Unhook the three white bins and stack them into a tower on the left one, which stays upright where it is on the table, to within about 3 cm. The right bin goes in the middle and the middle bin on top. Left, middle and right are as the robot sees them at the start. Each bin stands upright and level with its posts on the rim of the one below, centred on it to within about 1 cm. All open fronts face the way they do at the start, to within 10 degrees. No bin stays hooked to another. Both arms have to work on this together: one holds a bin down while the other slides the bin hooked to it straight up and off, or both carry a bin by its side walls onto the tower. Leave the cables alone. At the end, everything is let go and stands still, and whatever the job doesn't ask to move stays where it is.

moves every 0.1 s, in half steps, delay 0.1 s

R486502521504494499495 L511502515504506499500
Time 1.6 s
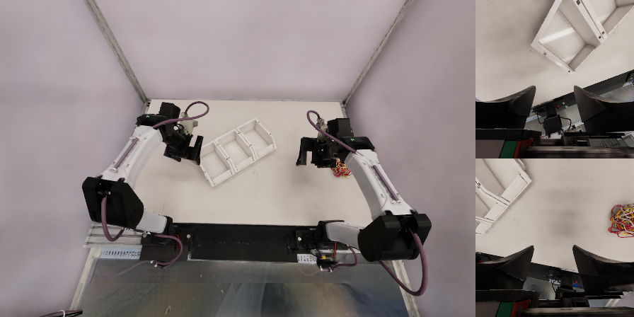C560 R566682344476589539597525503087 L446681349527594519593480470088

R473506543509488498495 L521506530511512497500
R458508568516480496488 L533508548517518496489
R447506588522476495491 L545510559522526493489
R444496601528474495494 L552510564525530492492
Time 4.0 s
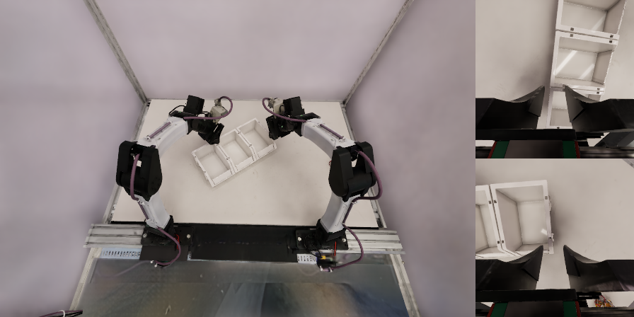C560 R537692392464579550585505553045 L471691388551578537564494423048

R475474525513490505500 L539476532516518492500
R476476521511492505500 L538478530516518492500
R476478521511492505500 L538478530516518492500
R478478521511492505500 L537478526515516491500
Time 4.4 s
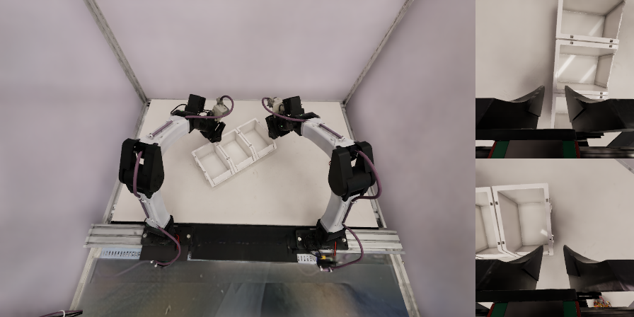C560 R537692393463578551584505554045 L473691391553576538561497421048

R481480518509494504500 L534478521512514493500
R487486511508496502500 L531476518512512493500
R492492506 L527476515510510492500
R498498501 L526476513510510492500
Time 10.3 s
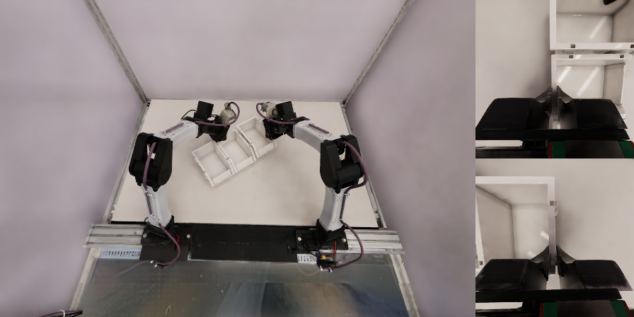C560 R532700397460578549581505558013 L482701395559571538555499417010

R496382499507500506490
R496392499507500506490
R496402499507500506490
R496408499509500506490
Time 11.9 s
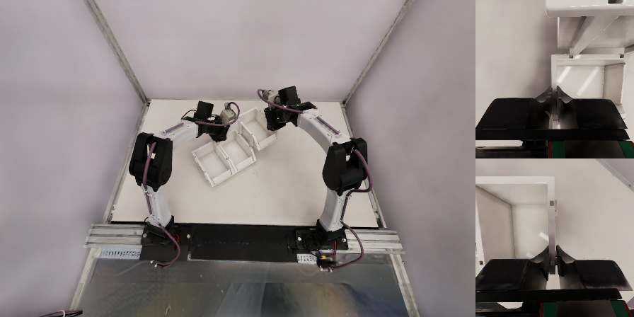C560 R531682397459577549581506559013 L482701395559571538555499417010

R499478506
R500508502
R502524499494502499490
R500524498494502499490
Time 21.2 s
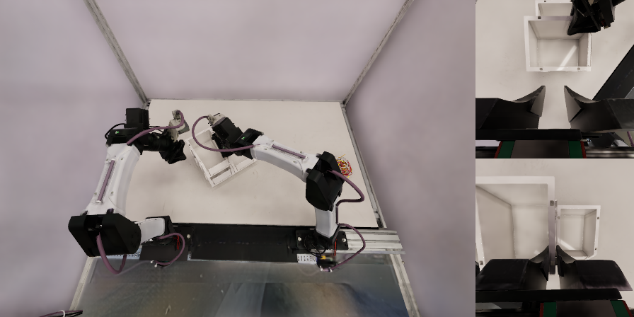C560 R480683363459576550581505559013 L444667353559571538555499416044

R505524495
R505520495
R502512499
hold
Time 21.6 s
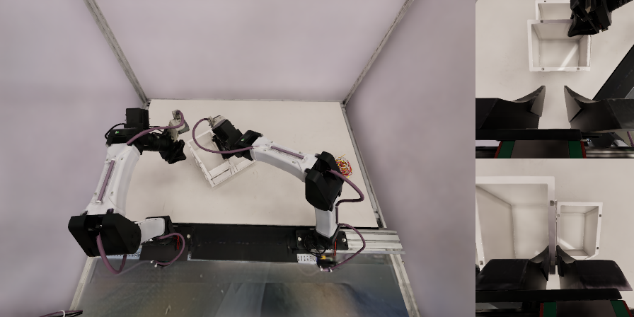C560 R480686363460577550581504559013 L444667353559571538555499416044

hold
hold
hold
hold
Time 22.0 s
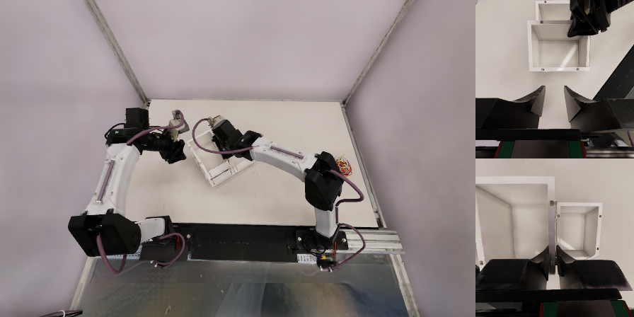C560 R480686363460577550581504558013 L444667353559571538555499416044

R500504498
R497506495
R497506497500500500533
R497504497500500500533
R499502498500500500529
R503506497
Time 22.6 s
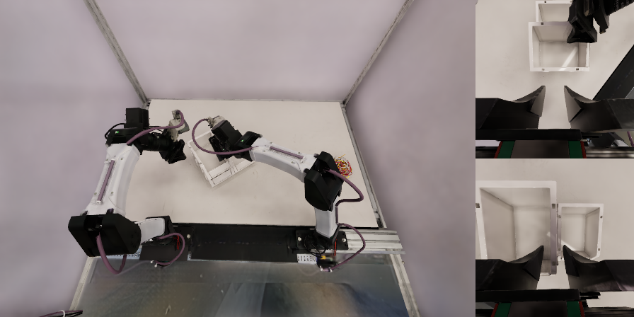C560 R479685363459575551581505558045 L444667353559571538555499416044

R505508495
R508510494497500495500
R508510494497500495500
R514484487497500495500
R517460480
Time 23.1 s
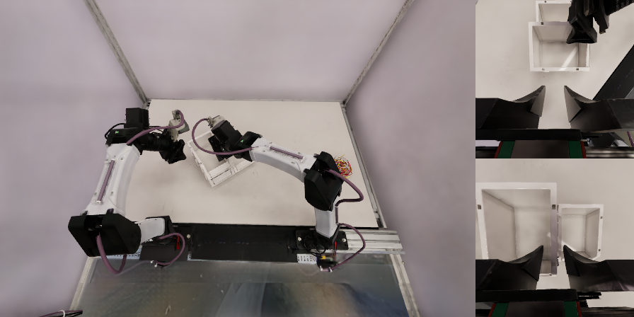C560 R479686363459576551581504558045 L444667353559571538555499416044

R527420467
R531376460
R534354471503500505500
R540352481506500508500
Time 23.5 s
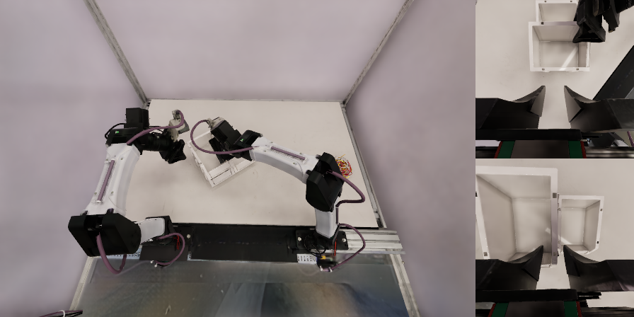C560 R482679359462579548581503559045 L444667353559571538555499416044

R560392509507502506500
R577436532
R566464533
R570480542
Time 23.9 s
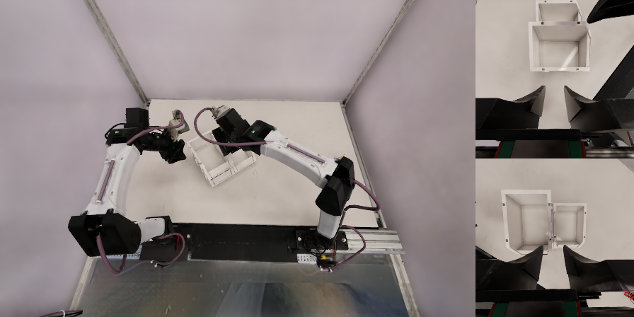C560 R489668362462576552583503556045 L444667353559571538555499416044

R566488539501494502500
R568490542503492503500
R561502546506494508500
R549512549510492509500
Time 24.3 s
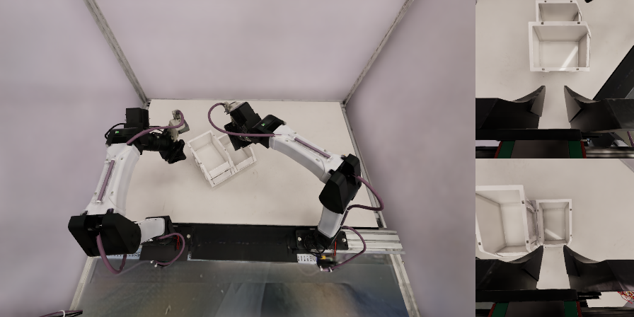C560 R500672368466579551584502554045 L444667353559571538555499416044

R532516539510490511500
R519524532510490511500
R509520529512490511500
R506520526512490511500
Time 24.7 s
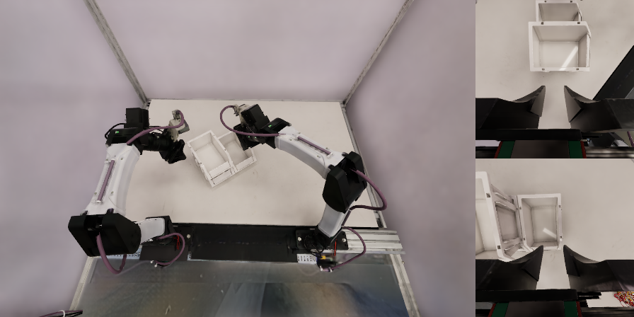C560 R506683372466579551584502554045 L444667353559571538555499416044

R504510524512492511500
R502498525511492513500
R500494523510494511500
R499492520510494511500
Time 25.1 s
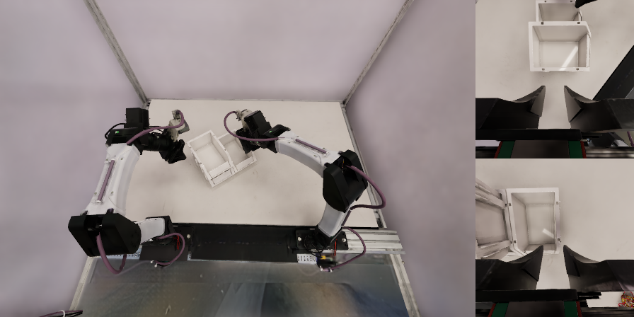C560 R507689374464578551584502555045 L444667353559571538555499416044

R500494518508494508500
R502496515506494508500
R504496516505494505500
R504498516505494505500
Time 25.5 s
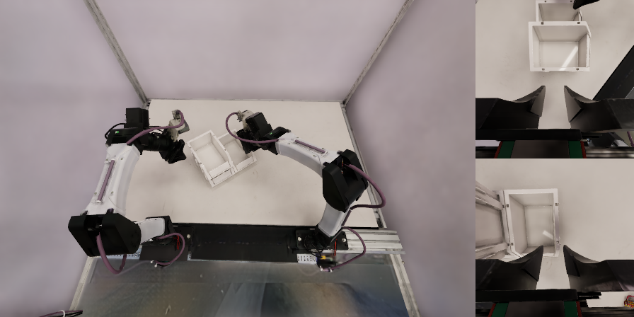C560 R507691375463577552583502555045 L444667353559571538555499416044

R505502514503494505500
R503502511503494505500
R501498511503494505500
R500494510503494505500
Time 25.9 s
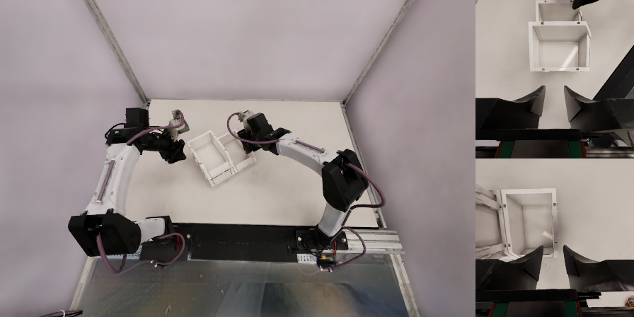C560 R508692375463576553583502555045 L444667353559571538555499416044

R500494508501494504500
R500494508501494502500
R502494507501494502500
R502494509
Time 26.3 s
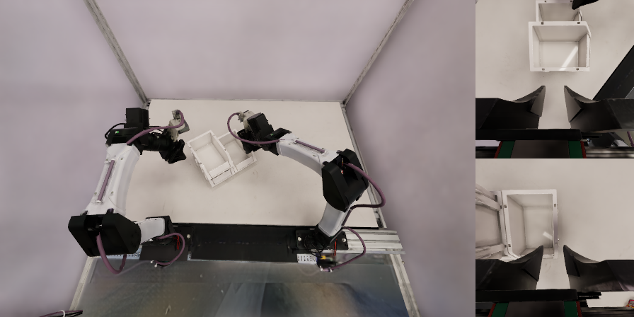C560 R507692376462576553583503556045 L444667353559571538555499416044

R500494506
R498496501
R496496499
R498496500
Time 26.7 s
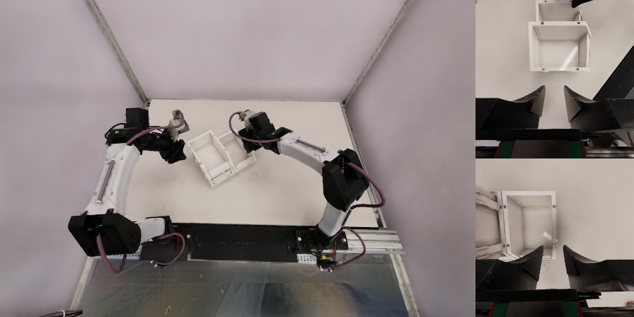C560 R508691377460575552582503558045 L444667353559571538555499416044

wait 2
R497516505
R498534510
R497550514500500500495
R499562512498500500495
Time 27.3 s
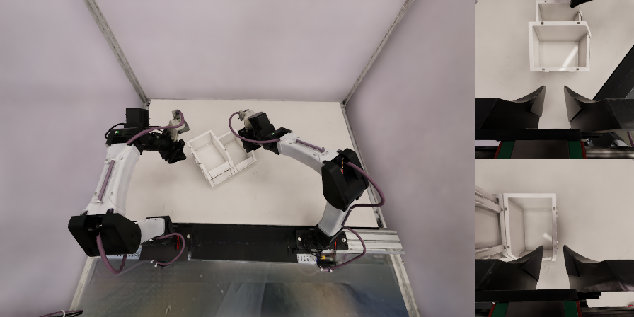C560 R507693378459574553581503558044 L444667353559571538555499416044

R499556512
R499542512500500500489
R497530512502500500489
R498526510502500500492
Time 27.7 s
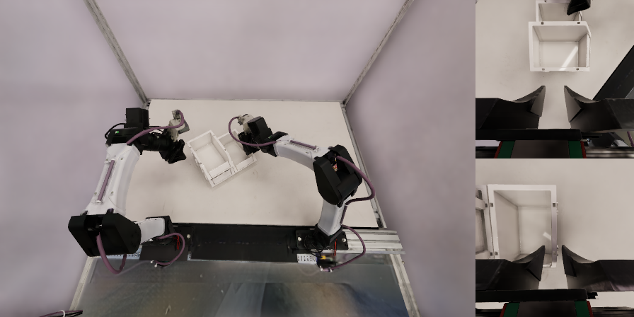C560 R506700379459575552581503558030 L444667353559571538555499416044

R501524504
R503526503
R503526503
R503528503
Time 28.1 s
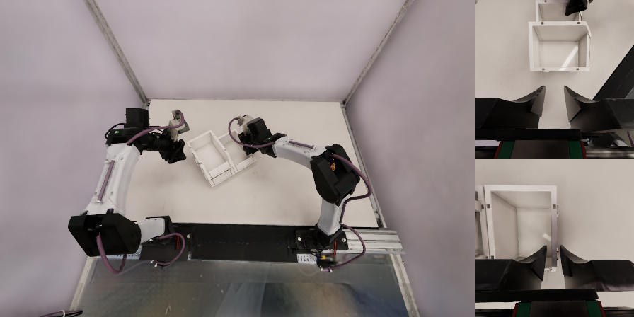C560 R506702380459574553581503558030 L444667353559571538555499416044

R503532503
R504526501
R504520501
R504514499
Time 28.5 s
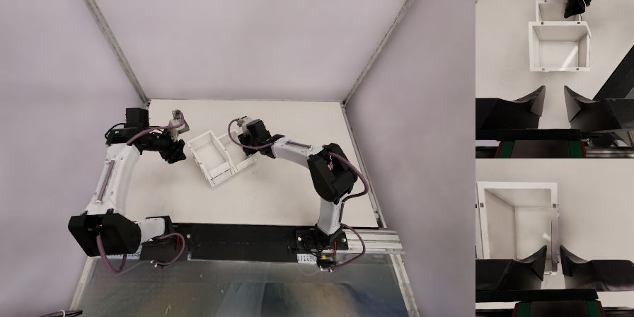C560 R505705380459574553581503558030 L444667353559571538555499416044

R504512499
R507512498
R507514498
R507512498
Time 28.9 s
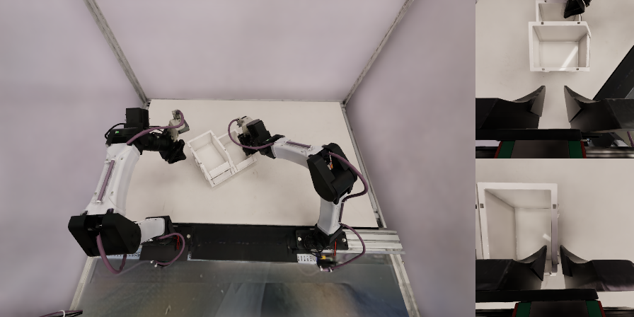C560 R505705380459574553581503558030 L444667353559571538555499416044

R504510499
R502506500
hold
hold
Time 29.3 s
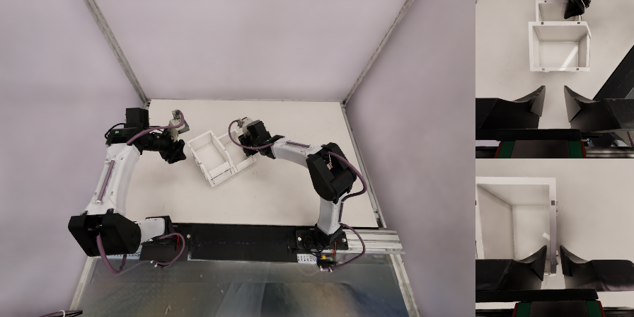C560 R506706380460575553581503558030 L444667353559571538555499416044

hold
hold
R500498500500500500471
R500498500500500500471
R500498500500500500482
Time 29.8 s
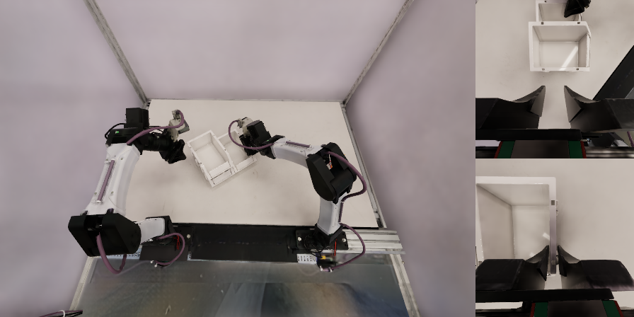C560 R506706380460575553581503558013 L444667353559571538555499416044

R500498500500500500489
R500498500500500500488
R498498500500500500488
R500484500498500501490
R502468500497500505490
R502448500
R502428500
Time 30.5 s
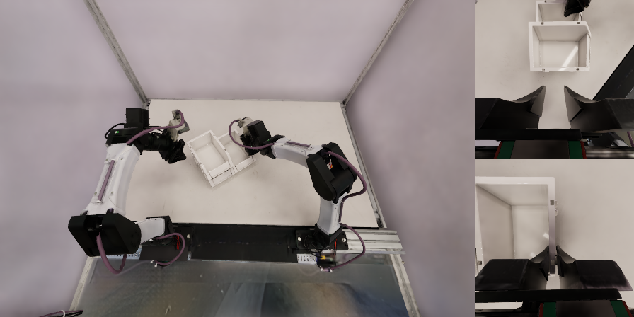C560 R506706380459575551581504558013 L444667353559571538555499416044

R500408500
R498392501
R501376502503502505490
R503368503505502505490
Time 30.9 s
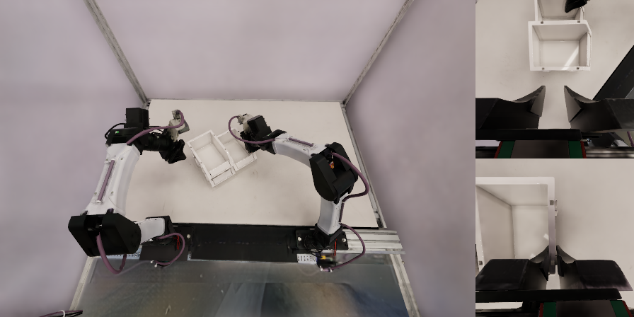C560 R507699380460577549581505558013 L444667353559571538555499416044

R509346506505502505490
R515328508505502505490
R513356505505502505490
R516350502507500506490
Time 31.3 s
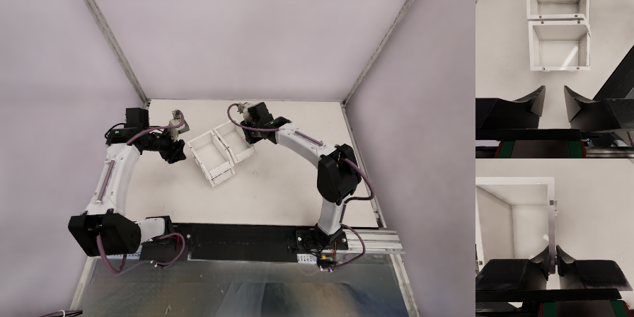C560 R507682384460576551582505557013 L444667353559571538555499416044

R518354492
R510360486
R501370488
R481422468
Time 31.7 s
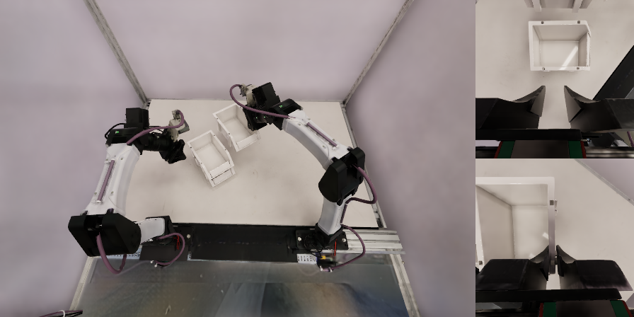C560 R508661385458573554582505557013 L444667353559571538555499416044

R463468452494498499490
R442496442493500496490
R421500437
R424490448
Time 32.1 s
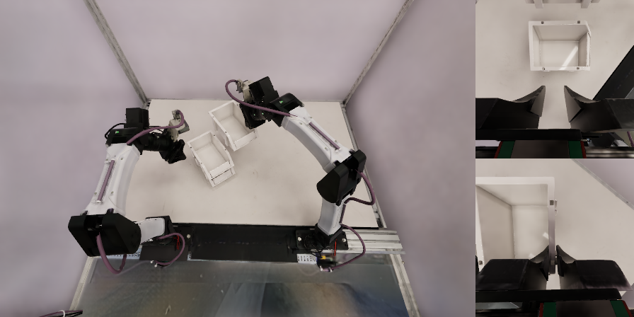C560 R502661377459577549580505560013 L444667353559571538555499416044

R435480457505508505490
R446474468507510506490
R451472475509510506490
R453474480509510506490
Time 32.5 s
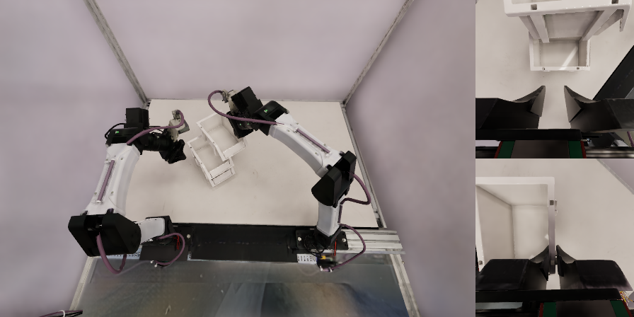C560 R493663370459578548579504561013 L444667353559571538555499416044

R464474487506510508490
R469470490506510508490
R473466493508508508490
R473466491508508508490
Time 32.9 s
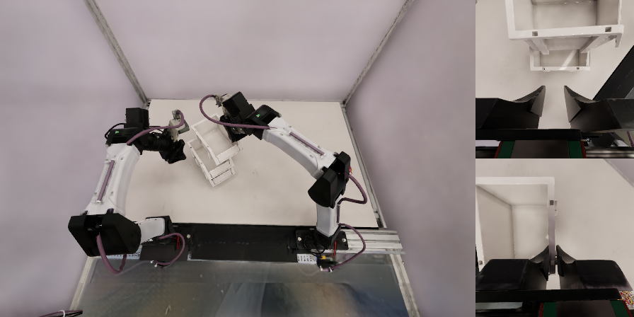C560 R489664368460578549580504560013 L444667353559571538555499416044

R474470489507506506490
R474470489507506506490
R475472492507506506490
R478472490507506506490
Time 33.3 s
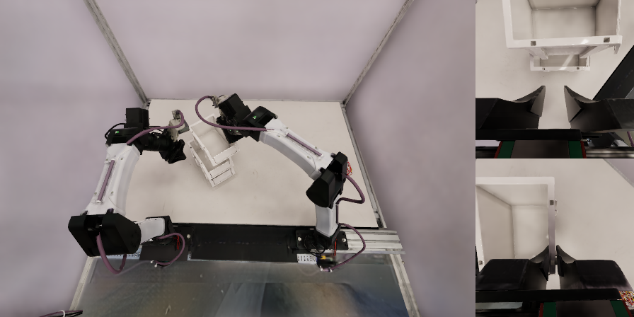C560 R486664366460577549580504560013 L444667353559571538555499416044

R483470494506506508490
R486470497506506508490
R490468500506506508490
R490468500507506506490
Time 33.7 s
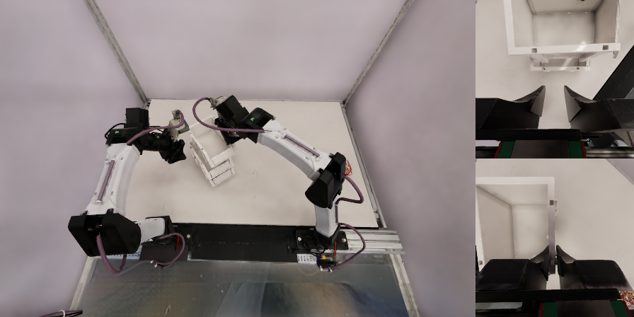C560 R485664365460577549580504560013 L444667353559571538555499416044

R490468500507506506490
R490468500507506506490
R492472500507504506490
R496482499503504505490
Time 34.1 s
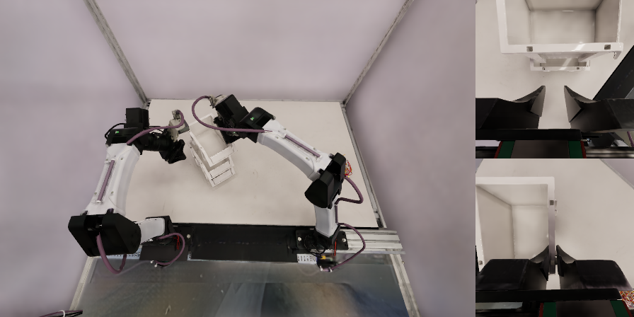C560 R484662365459576551581504559013 L444667353559571538555499416044

R500492500
R501492502
R502492500
R500492500
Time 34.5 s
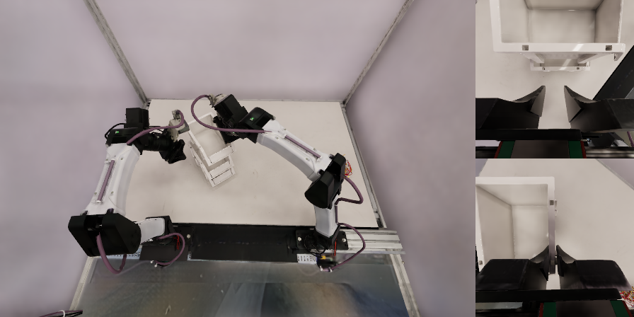C560 R483661365460575552582505557013 L444667353559571538555499416044

R500492500
R500494500
R500494500
R502496500
hold
